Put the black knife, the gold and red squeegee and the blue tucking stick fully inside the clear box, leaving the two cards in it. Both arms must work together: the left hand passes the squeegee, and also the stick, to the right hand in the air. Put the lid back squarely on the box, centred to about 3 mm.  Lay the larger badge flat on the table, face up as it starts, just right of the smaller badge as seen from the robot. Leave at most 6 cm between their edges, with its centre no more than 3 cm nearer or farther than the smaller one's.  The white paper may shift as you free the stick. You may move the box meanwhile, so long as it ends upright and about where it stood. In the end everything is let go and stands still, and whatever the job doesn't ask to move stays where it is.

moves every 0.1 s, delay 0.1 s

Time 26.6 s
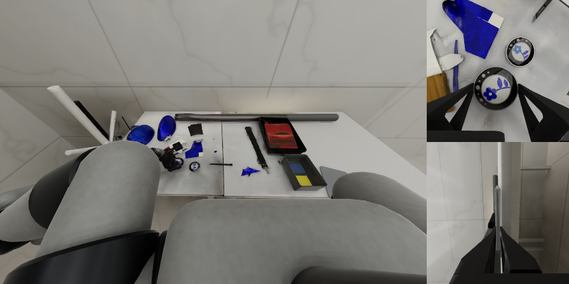C546 R666664302534500594498600500007e589606240 L447655355538588528558500418083e415568266

hold
hold
R501499500499500500540 L499499500
R501499500499500499540
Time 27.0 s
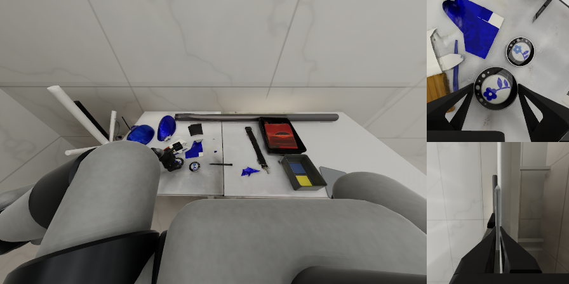C546 R666664302534501594499600500011e589606240 L447655355538588528558500418083e415568266

R499500498500500500531
R498500495500500500511
R496499489
R494499484
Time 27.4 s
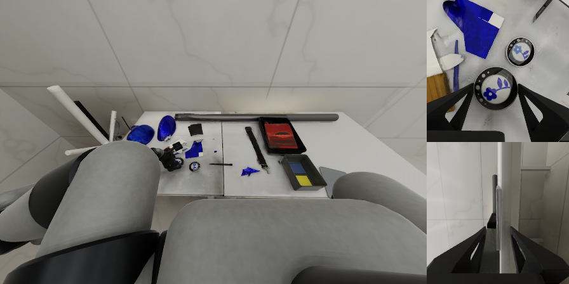C546 R666663302534500594500600500045e589606239 L447655355538588528558500419083e415568266

R491503479
R490504479
R493490487498496498500
R496476494497492494500
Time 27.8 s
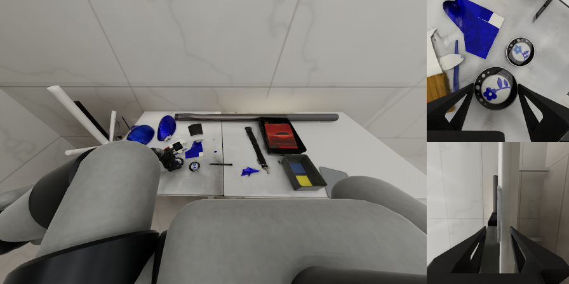C546 R664663296533500594501600499045e586607234 L447655355538588528558500419083e415568266

R496469500495488490485
R494470502494486488485
R491476504494486487492
R488480508494486487500
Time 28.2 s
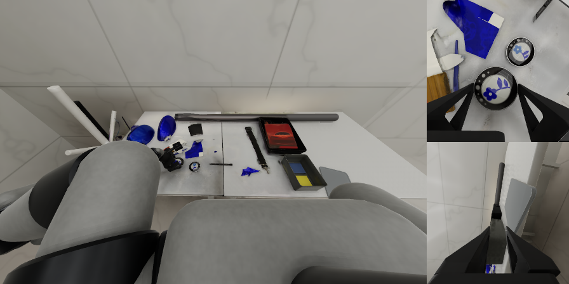C546 R662651298518501598517598496030e586605227 L447655355538588528558500419083e415568266

R487484510494486487500
R488484511495486486500
R489484511495485486500
R487485512494485486500
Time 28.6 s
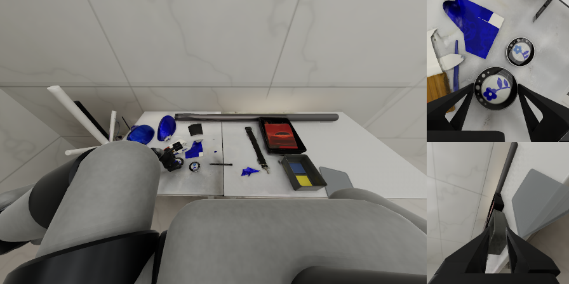C546 R658643303499507600537593494030e588602222 L447655355538588528558500419083e415568266

R487486513494486486500e506494498
R487485513494486486500e506495500
R485486514495486487500
R480485519495485487500
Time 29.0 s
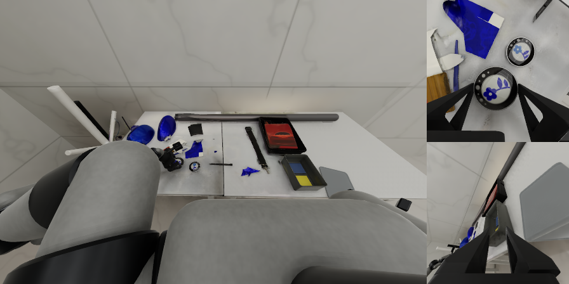C546 R653639307483516597554584495030e591600221 L447655355538588528558500419083e415568266

R477492520495487488500
R475499521495489489500
R476502519495491491500e497504506
R476502518496491492500e496505508
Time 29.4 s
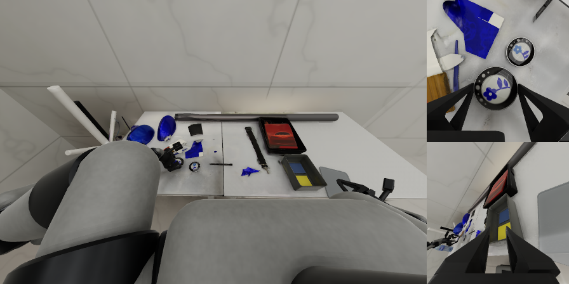C546 R643635317468527591569572503030e595598221 L447655355538588528558500419083e415568266

R474500522497491493500
R471499525497491492500
R483499516498495494500
R483499516498494494500
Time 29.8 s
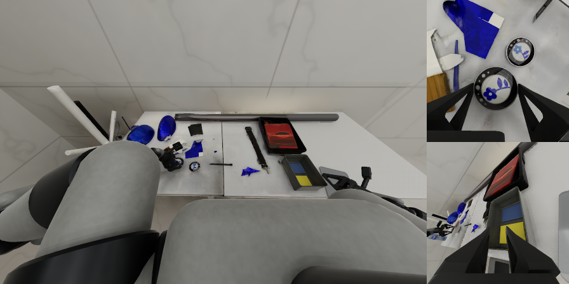C546 R634635325461534585575565508030e594599223 L447655355538588528558500419083e415568266

R479502519497493492500
R472499526497491491500e503501512
R485497518498494493500e501502510
R484498517498495494500
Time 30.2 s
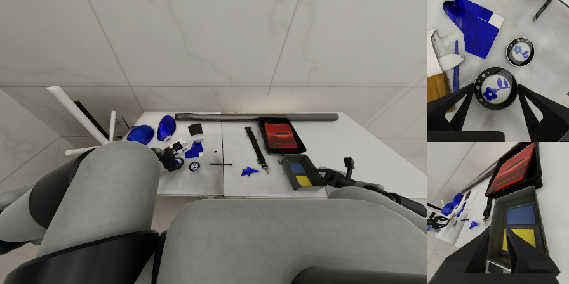C546 R624636334455542579581557516030e596599226 L447655355538588528558500419083e415568266

R477501519497493493500
R470501523496491492500
R485497516498494493500
R485498516498494493500
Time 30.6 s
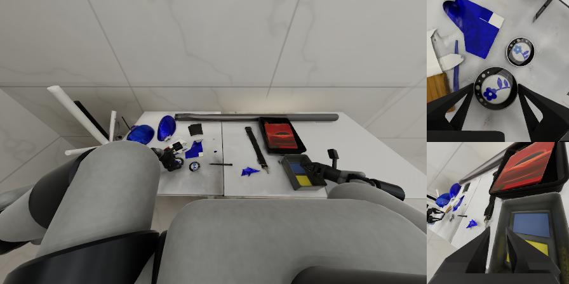C546 R615636341452548573584550522030e598599231 L447655355538588528558500419083e415568266

R479502520496493492500
R472499525497491491500
R486494517499494493500
R486497516498495494500
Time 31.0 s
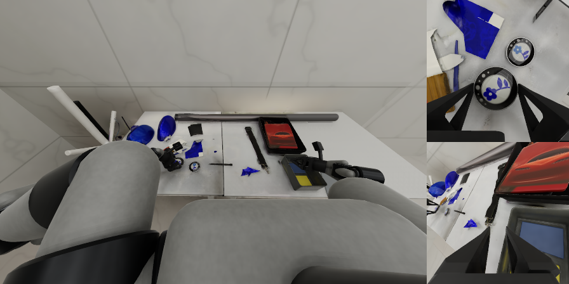C546 R606636349450555566586542530030e602597237 L447655355538588528558500419083e415568266

R480502519496493492500
R473499524496491491500
R487494517499495493500
R484496515499494493500
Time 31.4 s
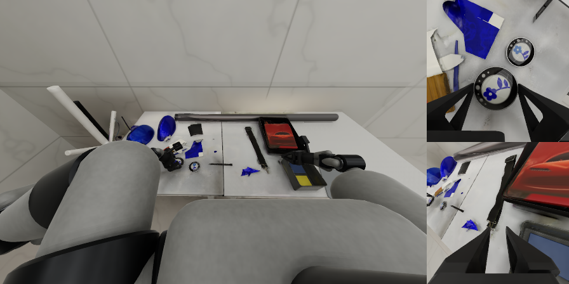C546 R597637357449563559586536537030e606594245 L447655355538588528558500419083e415568266

R476504514497491491500
R474502514498490492500
R478499510500489491500
R474503504500487490500
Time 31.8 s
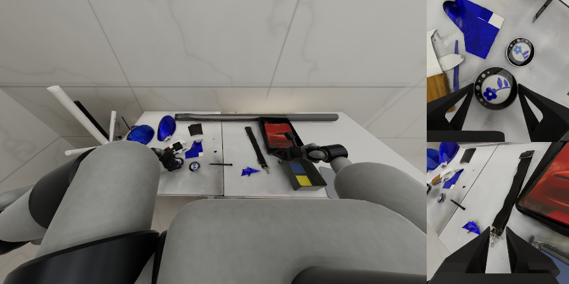C546 R587638361448569550583528548030e608591253 L447655355538588528558500419083e415568266

R477504501500490493500
R476501502501490494500
R472503502501487492500
R474501501500489494500
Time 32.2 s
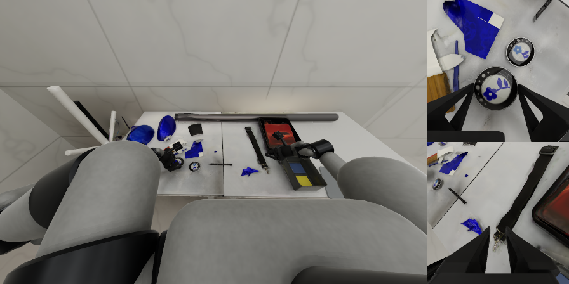C546 R577642361449575541577520561030e610587258 L447655355538588528558500419083e415568266

R476500502501489494500
R473503501501486492500
R474502499500488495500
R477501502500490495500
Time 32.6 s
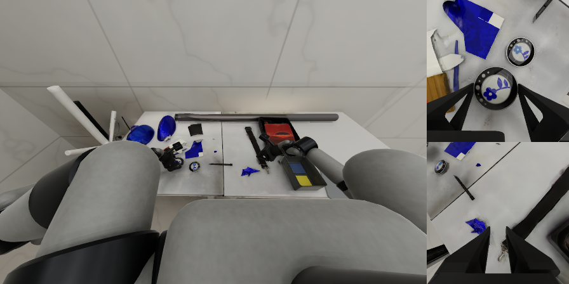C546 R564644360449580531565513574030e610584264 L447655355538588528558500419083e415568266

R473504503501488493500
R473503501500489495500
R474502502500489495500
R472504503501487493500
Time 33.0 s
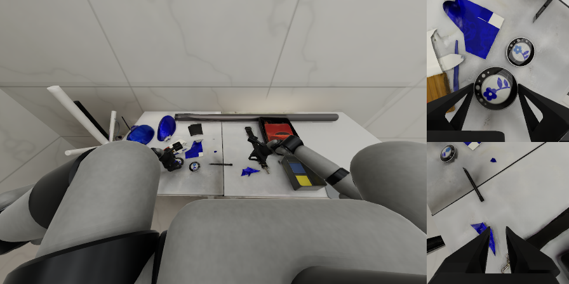C546 R554646359451584523555509583030e608583270 L447655355538588528558500419083e415568266

R473502502501489495500
R472502502500489495500
R470504502500487493500
R472501502500490495500
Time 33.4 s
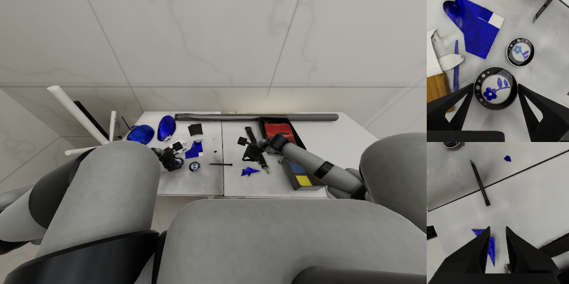C546 R544650359457589514538504592030e603581278 L447655355538588528558500419083e415568266

R471501503501489496500
R471505502500487493500
R473503501500489495500
R472499502501490496500
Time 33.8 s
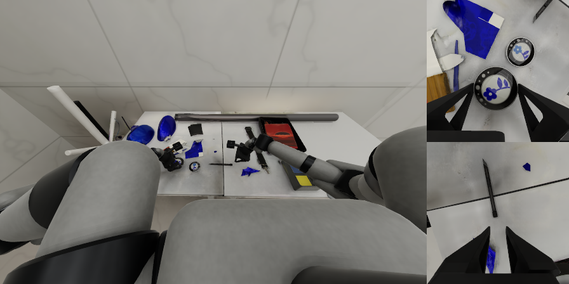C546 R532652358463593507522502598030e596580286 L447655355538588528558500419083e415568266

R478502503500491495500
R478503501500492496500
R479500501500493497500
R488500501500496498500
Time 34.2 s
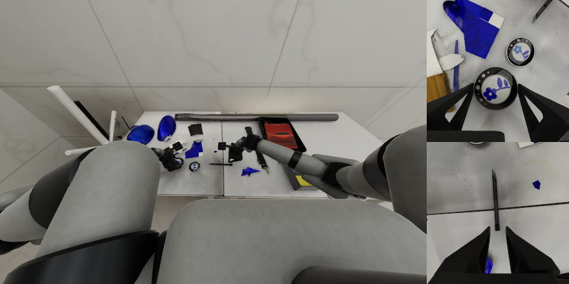C546 R524654359469595503510500600030e590579291 L447655355538588528558500419083e415568266

R491500501500497499500
R491501500500496499500
R490501499500496498500
R490500500500496498500
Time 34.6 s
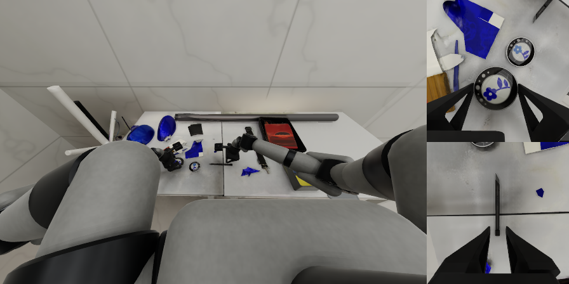C546 R520654359471596501504500600030e587579294 L447655355538588528558500419083e415568266

R491500501500497499500
R492501500500497499500
R492501499500497499500
R494500500
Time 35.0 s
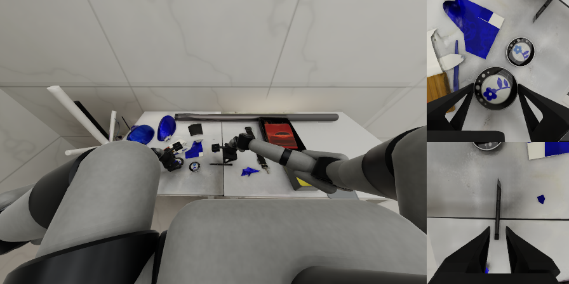C546 R517655359473596500500500600030e585578295 L447655355538588528558500419083e415568266

R497499501
hold
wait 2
R495505500499502500500
R492510500499504500500
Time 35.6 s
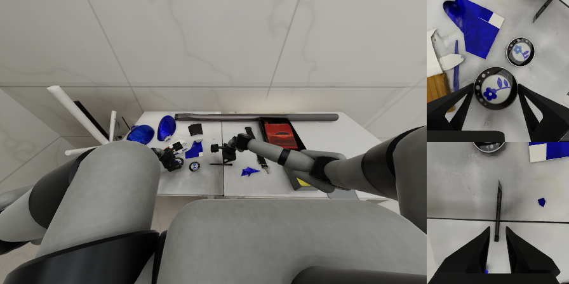C546 R516655359474596500499500600030e583579296 L447655355538588528558500419083e415568266

R489515499500504500500
R490519498500505500500
R494518498500504500500
R497514500
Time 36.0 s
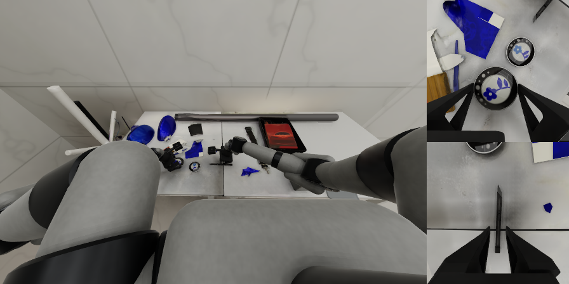C546 R512661358474597500503500600030e579582296 L447655355538588528558500419083e415568266

R499511501
R499509500
R499505500
hold
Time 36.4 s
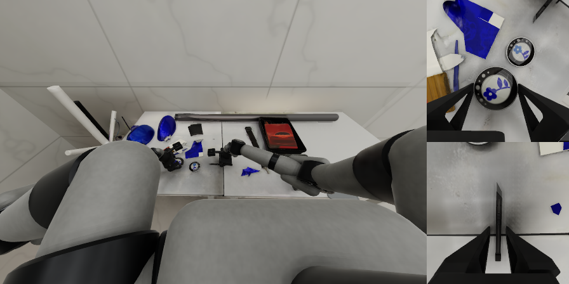C546 R512665358474597501504500600030e576584295 L447655355538588528558500419083e415568266

R500501500500501500470
R500500500500501500470
R500501499500501500484
R500501499500501500492
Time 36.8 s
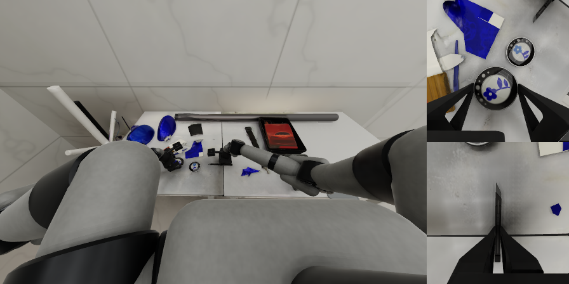C546 R512665359474597501504500600009e576584295 L447655355538588528558500419083e415568266

R500501499500501500492
R500500499500500500492
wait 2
R500495499
R500490499
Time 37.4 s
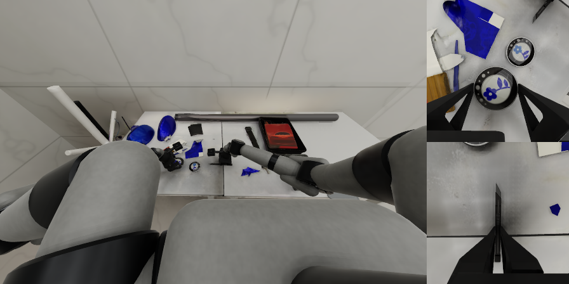C546 R512665359474597501505500600009e576584295 L447655355538588528558500419083e415568266

R500478500
R500469501
R500464503
R501464504
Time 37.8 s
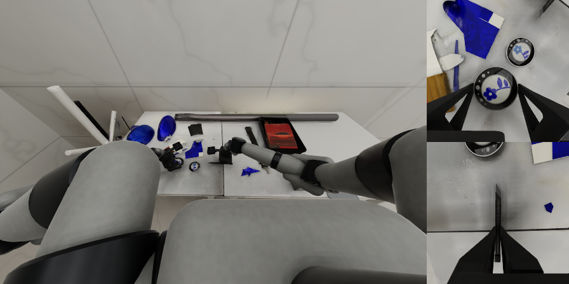C546 R512660358474597501505500600009e579582295 L447655355538588528558500419083e415568266

R500478501
R500491501
R500497499
R500497499
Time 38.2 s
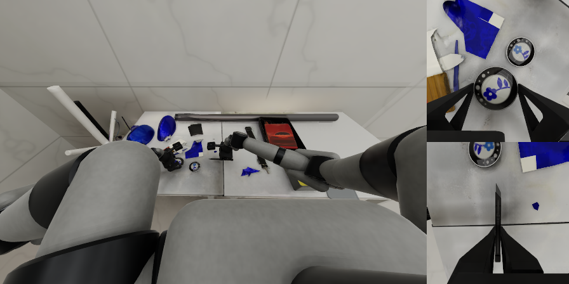C546 R512652359474597502505499600009e581579297 L447655355538588528558500419083e415568266

R500497499
R500497499
R501497500
R501497501
R500497501
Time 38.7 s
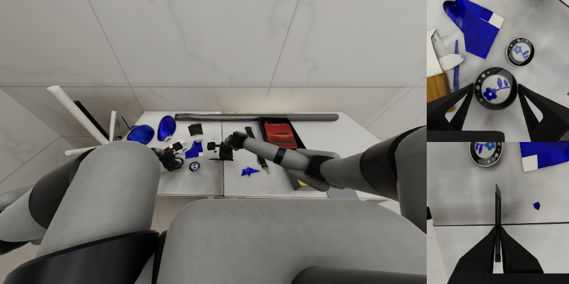C546 R512651359474597501505500600009e581579297 L447655355538588528558500419083e415568266

R499498501
R499498500
R499498500
R499499500
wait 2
R514496498500506500492 L515499499
R528493495500511500492 L530499499
R525497497500508500492 L527499499
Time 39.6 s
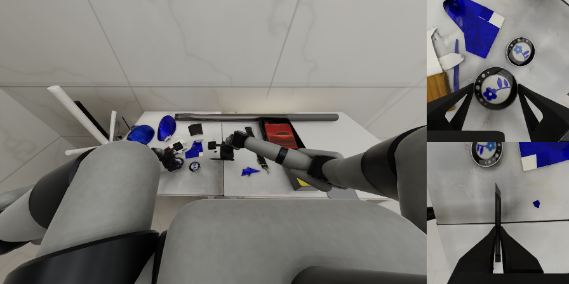C546 R514649358473596502509500600009e583578296 L449655355537589528559501419083e415568266

R528501495499509499492 L529499500
R531497492500511500492 L530498502
R538494493501513499492 L540497501500501499490
R529499494500509499492 L531497501
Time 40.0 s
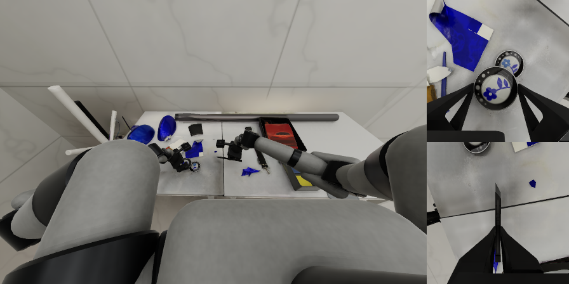C546 R525646356474596506522500597009e591578291 L461655354538589527559500419083e418572267

R527500494499509499492 L527497502
R531496493500512500492 L530497502
R538495493500513499492 L541497500
R529500492499509499492 L532497500
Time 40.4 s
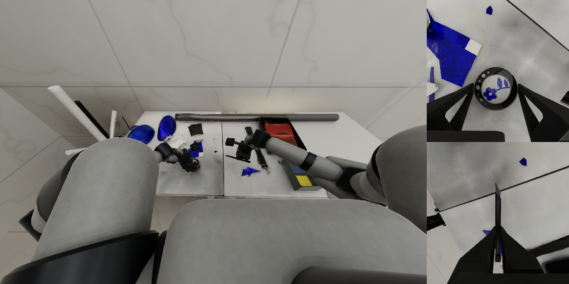C546 R537644355475596510536500593009e598579285 L472655354538588526558499419083e421576270

R527500492499509499492 L528497502
R531496492500512500492 L530498502
R539495492500513499492 L539498501500501499490
R528500492499509499492 L529498501
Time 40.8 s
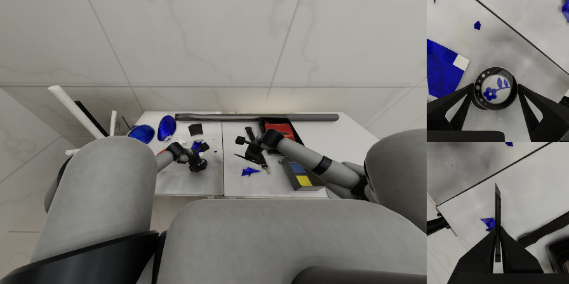C546 R549641353476596513550500587009e604579279 L485655354539588526558499419083e426581272

R526501491499509499492 L521501503
R531497492500512499492 L517508502
R540497491500514498492 L521512499
R525502491499508499492 L517506499
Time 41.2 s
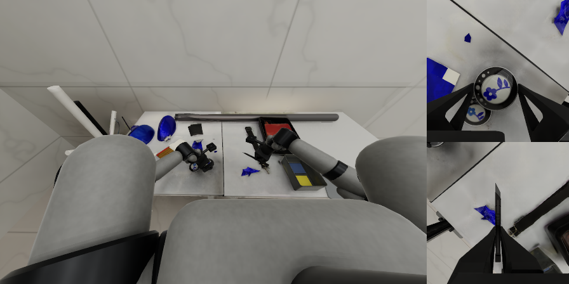C546 R559639351478596516560500580009e608580273 L492656355539588527558499418083e431584275

R523504490499509500492e507499487 L509507500
R530501491499513500492e507502484 L504513499
R538501492499514498492 L504515499
R534504489499513499492 L507510499
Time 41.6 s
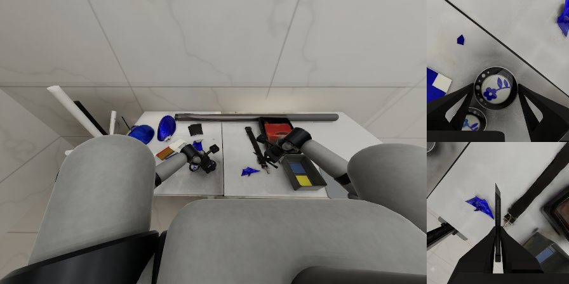C546 R573638349481596520574500567009e611581266 L496661355539588526558499418083e434587276

R533505487499514500492 L504507499
R531505489499513499492 L503505499
R530505489498514499492 L503503499
R532504490499515500492 L503501499
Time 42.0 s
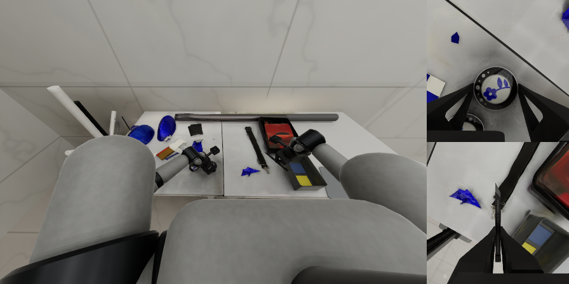C546 R586638346486596523585500552009e611584260 L497664355539588526558499418083e436588276

R530503492500513500492 L503500499
R529505490499514500492e499504489 L502500499501501499514
R533506489498516500492e498504491 L502500499501501499507
R534504491498514499492 L500501498500500500506
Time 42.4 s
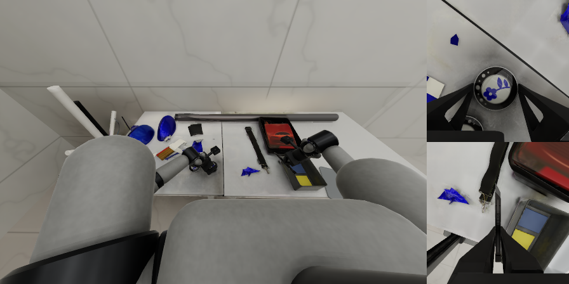C546 R598638344490596526594500535009e610587255 L498664355540588527557499418086e436589276

R532504490499514500492
R535504490499516500492
R532506490498514500492
R528505490499512500492 L500493500
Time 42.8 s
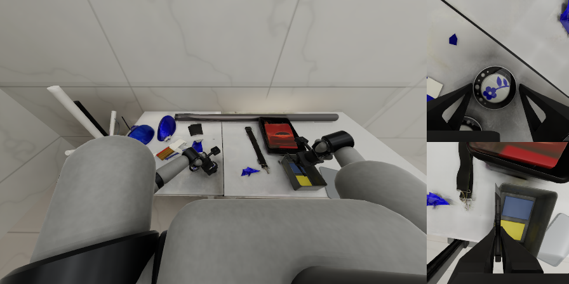C546 R610638342495596527598500518009e609589253 L498664355540588527557499418088e436589276

R530503491499513500492 L500487500
R520504492498509500492 L497477502
R507504495499504499492 L493471503
R502501498 L480473510500498501500
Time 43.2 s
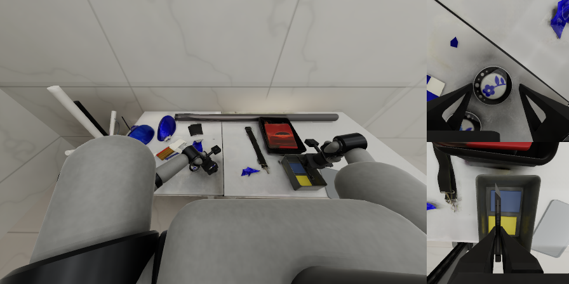C546 R620639340498596526600501503009e609589252 L499659353541588526557498418088e434587276

R502500498 L469479515500497501500
R503501497 L474489510499497501500
R502501498e504495499 L474496509499497501500
R501501498e505494499 L471498511499497500500
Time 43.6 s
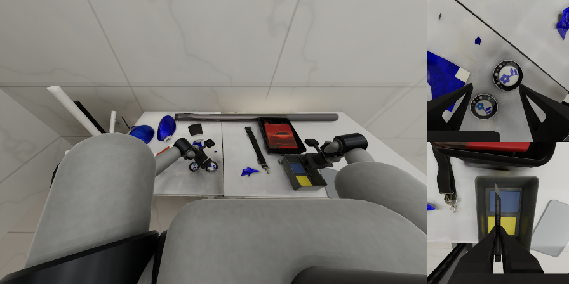C546 R620639339499596527600501502009e609590252 L489652358538588528560499420088e430582276

R504500499 L464498514499496500500
R503500499 L474497511
L477497510500498500500
L473498512500498500500
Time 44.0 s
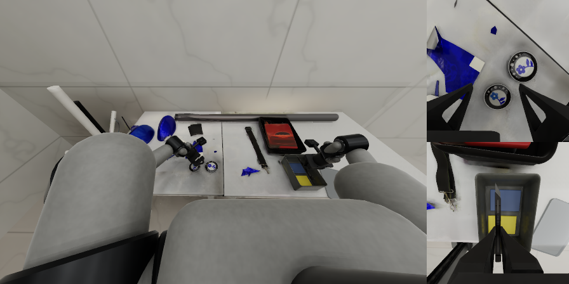C546 R620640339499597526600500502009e610589252 L478653362536589528563499422088e427580276

L463497516500496501500
L474496512
Re505493500 L477496511500498500500
Re506492500 L473497513500498499500
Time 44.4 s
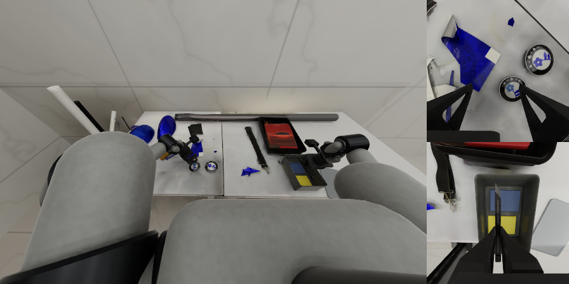C546 R620639339499596527600500502009e610588252 L468653366535589529566499425088e426577276

L463497517500496500500
L475495512
L477495511500498501500
L473496513500498500500
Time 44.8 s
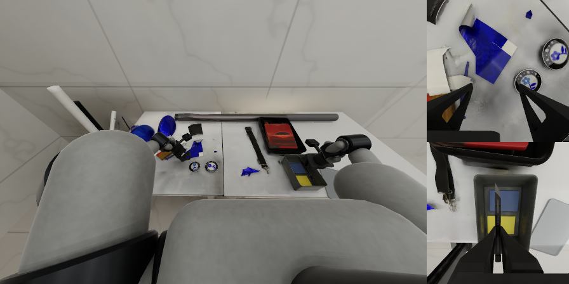C546 R621639339500596527600499502009e611587252 L457654370533590530569499427088e425576277

L463496517501496501500e502498505
Re507490500 L478495513
Re507489500 L482497511500498499500
R502499499 L477498513499498499500
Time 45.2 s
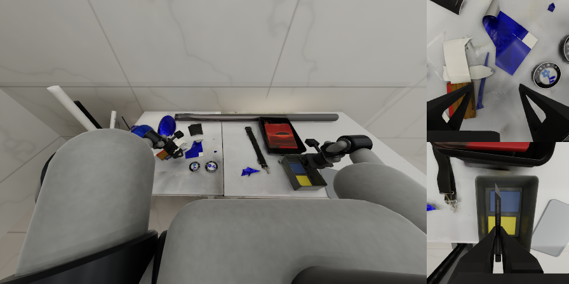C546 R621639339499596527600500501009e612586252 L444653374530590532572501430088e425574279

L466497516500496500500
L479492514
L484495512501498500500
Re506491501 L484498512
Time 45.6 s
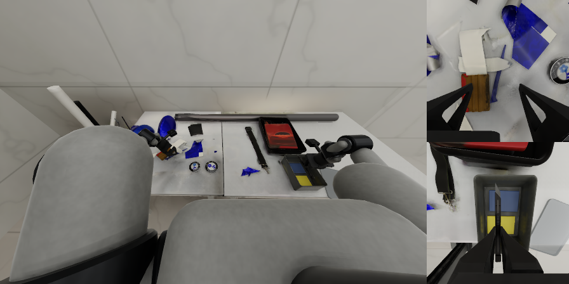C546 R621639339500596527600499502009e613585252 L433653378528591532575500433088e427574282

Re506490501 L479499511500498500500
R502499500 L483495512
L491495511501499499500
L494497508
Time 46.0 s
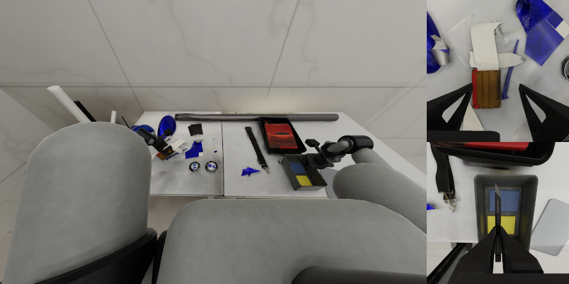C546 R621639339500596527600500502009e614583252 L426655381527591531576500434088e429573286

L494499507
L495499506
L497498506501499499500
Re505492501 L497498506
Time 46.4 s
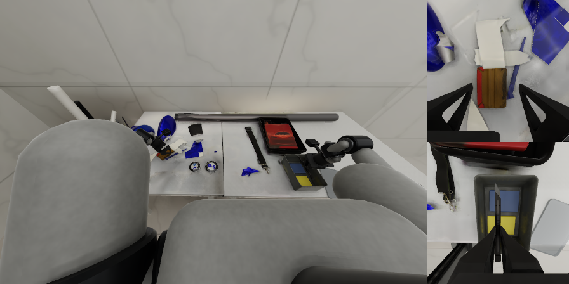C546 R621639339500596527600500502009e614582252 L422656382527591532576500435088e432573289

Re505492501 L496499506
L497499506
L501497505
L503496504
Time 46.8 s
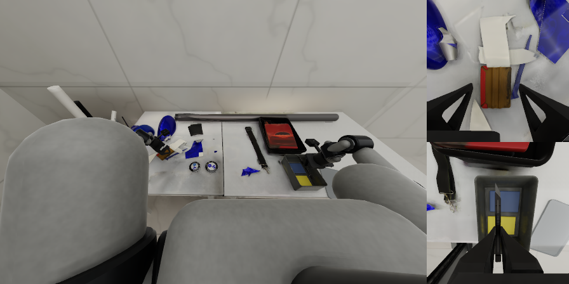C546 R621639339500596527600500502009e615581252 L420657383527591532577500436088e434573291

L502496503
L502496503
L502495503
L502495503
